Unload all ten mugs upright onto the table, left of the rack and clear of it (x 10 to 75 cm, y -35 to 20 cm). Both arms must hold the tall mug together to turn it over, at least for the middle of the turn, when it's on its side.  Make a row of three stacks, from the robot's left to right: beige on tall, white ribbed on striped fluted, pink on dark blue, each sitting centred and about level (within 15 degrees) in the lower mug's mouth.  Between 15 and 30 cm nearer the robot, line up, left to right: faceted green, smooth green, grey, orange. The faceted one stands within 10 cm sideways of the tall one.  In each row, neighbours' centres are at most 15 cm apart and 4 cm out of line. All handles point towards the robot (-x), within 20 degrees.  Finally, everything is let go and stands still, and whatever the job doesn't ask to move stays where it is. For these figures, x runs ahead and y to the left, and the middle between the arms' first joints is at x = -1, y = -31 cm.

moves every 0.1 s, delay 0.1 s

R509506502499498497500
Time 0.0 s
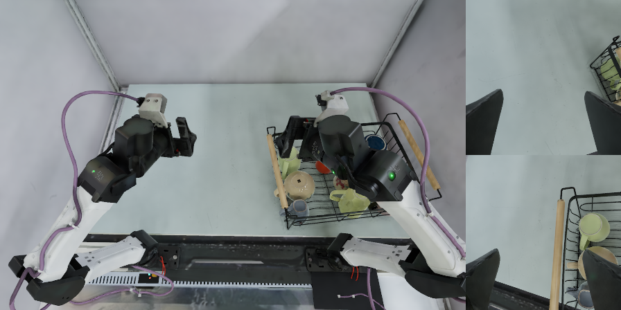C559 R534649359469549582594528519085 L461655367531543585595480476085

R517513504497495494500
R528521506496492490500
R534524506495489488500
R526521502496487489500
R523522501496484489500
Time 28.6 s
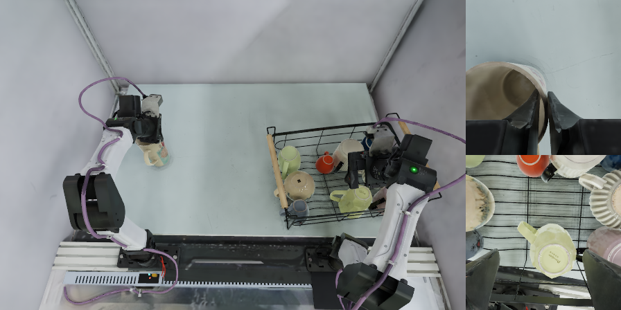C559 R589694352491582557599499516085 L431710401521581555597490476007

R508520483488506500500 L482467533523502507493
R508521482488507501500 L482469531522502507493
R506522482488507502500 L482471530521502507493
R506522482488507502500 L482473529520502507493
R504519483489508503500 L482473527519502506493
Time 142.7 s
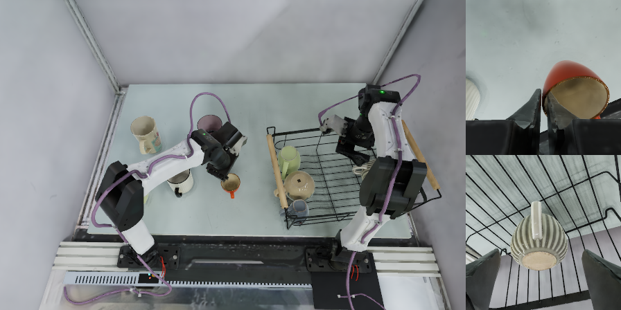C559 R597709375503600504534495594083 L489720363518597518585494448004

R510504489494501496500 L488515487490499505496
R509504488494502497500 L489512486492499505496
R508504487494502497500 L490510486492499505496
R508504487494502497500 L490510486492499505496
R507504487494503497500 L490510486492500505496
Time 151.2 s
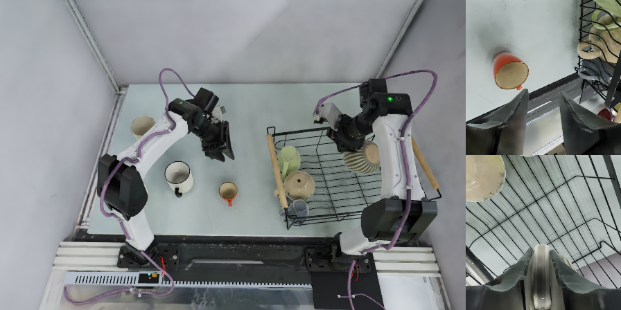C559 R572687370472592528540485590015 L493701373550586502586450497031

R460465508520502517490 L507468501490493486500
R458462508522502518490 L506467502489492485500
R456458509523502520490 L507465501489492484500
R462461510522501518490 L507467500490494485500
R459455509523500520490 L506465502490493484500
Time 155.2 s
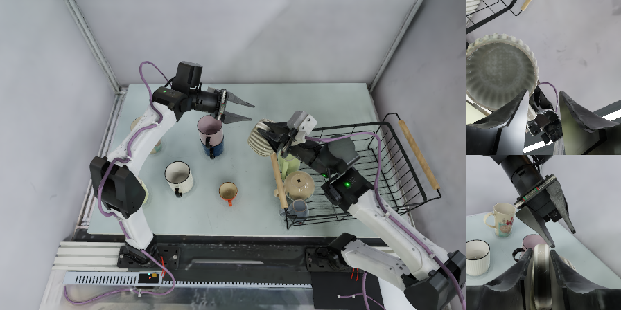C559 R512644364422487562563474573015 L511658382595531498524430567031

L500505503
R500504501 L500505503
R500505502 L500506503
R500505502 L500507503
R500505501 L500507503
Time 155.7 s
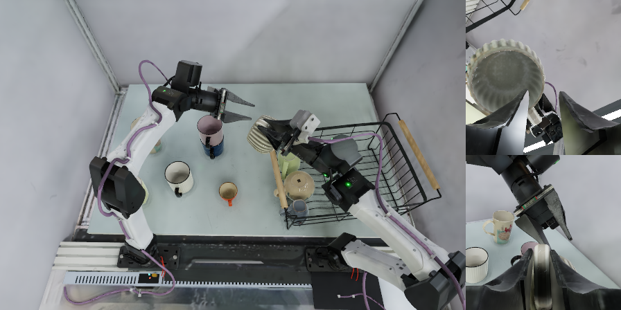C559 R512641363422484561563473573015 L511657382595531498524429567031

R500505501 L501506503
R500505501 L500504502
R500505501 L500503502
R500505501
R500505501
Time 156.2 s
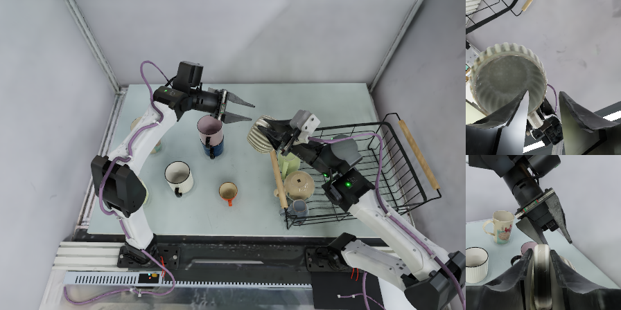C559 R512641363422484561563473573015 L511659382595532498525431568031

R500505501
R500504501
R500504501
R500503501
R500502501
hold
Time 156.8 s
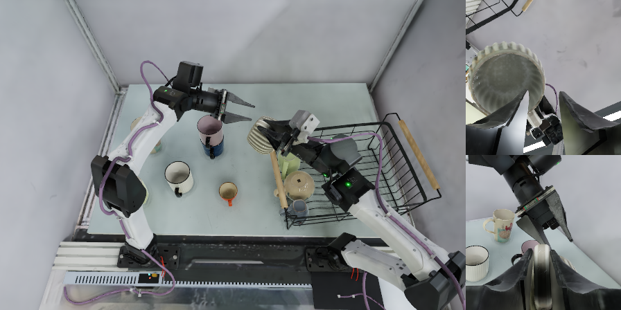C559 R512642364422485561563473573015 L511659382595532498525431567031

L509501497499500498515
L517502494498500496515
L518502494497500495510
L519500492497500495500
L515493494499500495500
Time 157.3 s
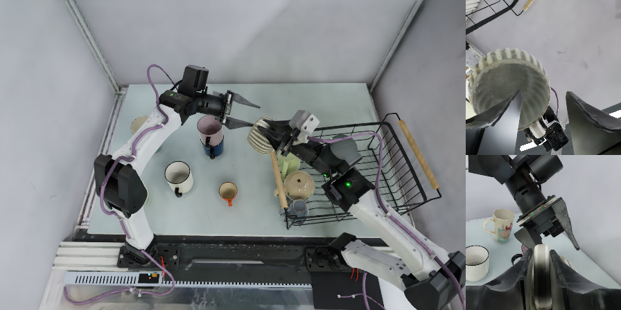C559 R512642364422485561563473573015 L515662381595531496525432569046

L513491495500499495500
L512491494500499496500
L510493494500499497500
L509492494
L509492494
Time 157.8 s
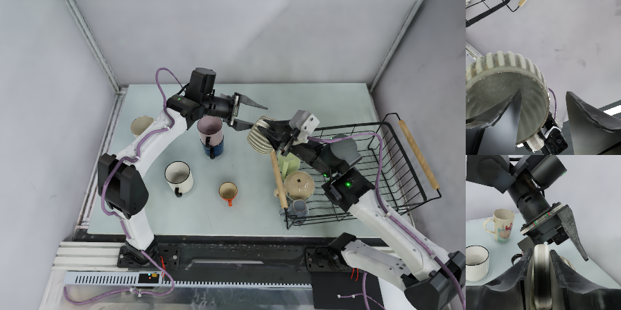C559 R512642364422485561563473573015 L520661379596528495523432570046

L509493493
L507494494
L504494496
L501495497
L500495498
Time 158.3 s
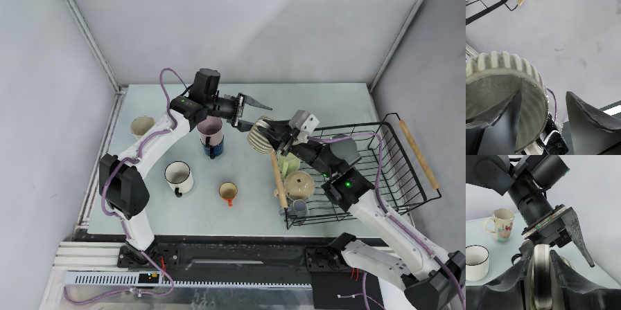C559 R512642364422485561563473573015 L523661378596528496523432570046

L500495497
L500495497
L499495497
L499494496
L499493496
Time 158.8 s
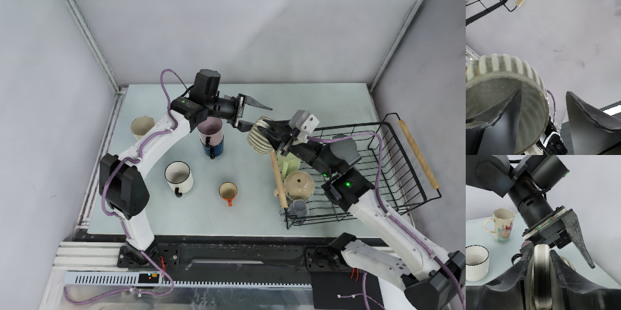C559 R512642364422485561563473573015 L523661379596527496522433571046

L499493497
L499496498
hold
hold
L500502501
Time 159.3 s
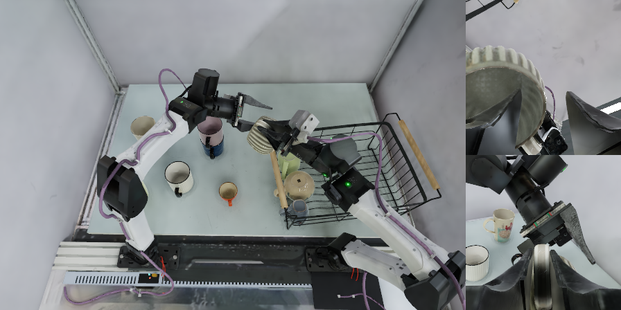C559 R512642364422485561563473573015 L523659378597526497521431569046

L500502501
L500502501
L500502501
L500502501
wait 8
L500502500499500500460
L500502500499500500460
L500501500499500500467
L501501500499500500494
R499502499 L501501500500500500494
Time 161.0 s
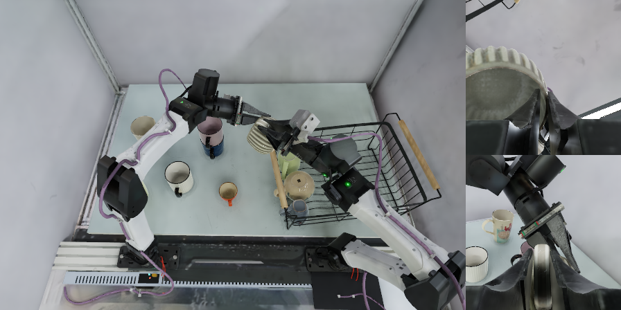C559 R512642364423484562564474573015 L523659377596526496521431569006

R499501499 L500501500500500500494
R499501499 L500500501
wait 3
R500501500500500499540
R500501500500500499540
R500502500499500499540 L500500500500500500495
R500504501498501499534 L500497499
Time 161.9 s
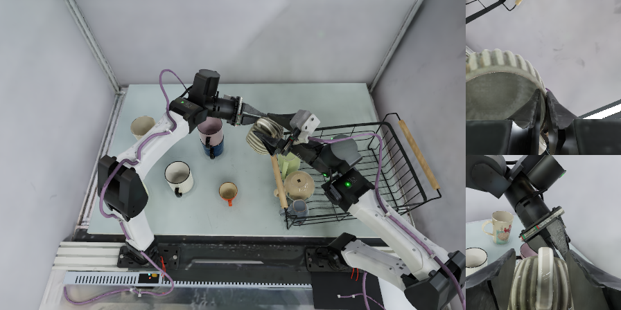C559 R512641364423483561563473573053 L523661378596527497521432570005

R511505494498501500530 L499494497
R521505486498501501519 L499494497
R532510478498501500500 L493494501
R536519475496500497500 L488494504502501499496
R533528478493500495500 L484493506503502500496
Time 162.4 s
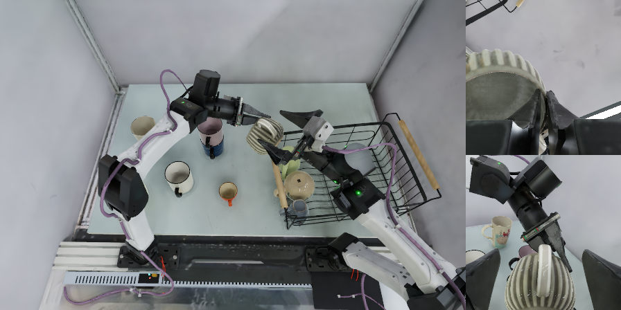C559 R519637357424477560564470570084 L523661378596528497522432570005

R525543485488499487500 L476497507507503502496
R520555490484499481500 L471498506512504504496
R509564502480498475500 L468501503516506506496
R502562509480498472500 L467504499518507508496
R496552512481496471500 L467506497519508510496
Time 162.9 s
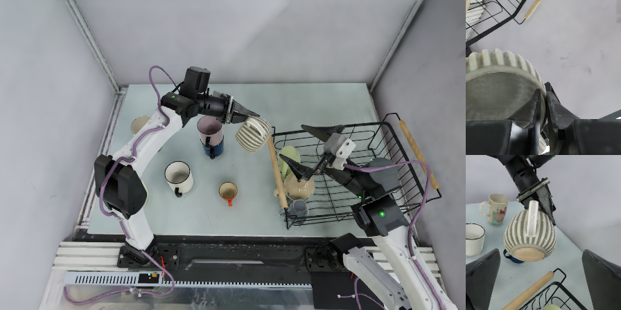C559 R530643351423486563563465569084 L515664382594533500525429566005

R495548516482497471500 L467509496519509511496
R497548517482497470500 L467510497520509512496
R499548514482496471500 L466513498520508513496
R502544511483496471500 L465515499519508513496
R504542509483495472500 L464514499519508514496
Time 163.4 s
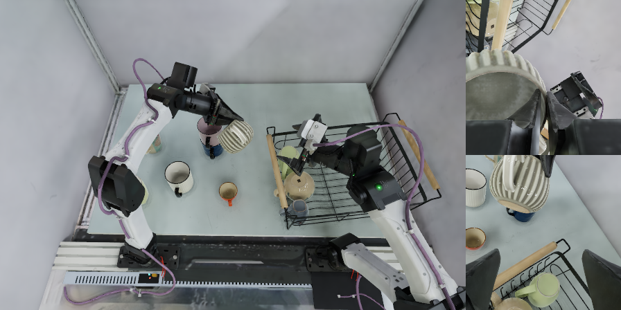C559 R527657359423525559547460579084 L503667382589546501541420544005

R507540506483495472500 L463512500519508514496
R510540504482495472500 L463511500519509514496
R513540501482494473500 L463512500518509514496
R515538497482493474500 L462512500517510515496
R516535494482493477500 L462512500517510515496
